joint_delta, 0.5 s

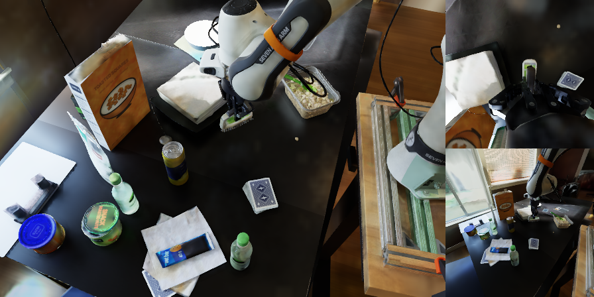R joints 22 21 -28 -138 19 156 -65, 486 -82 120, -1 -3 -100, -69 72 -2, 20. Camera 416 534 856, 10 -55 -83, -99 -17 0

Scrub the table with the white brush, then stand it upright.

R453418448460453465436480
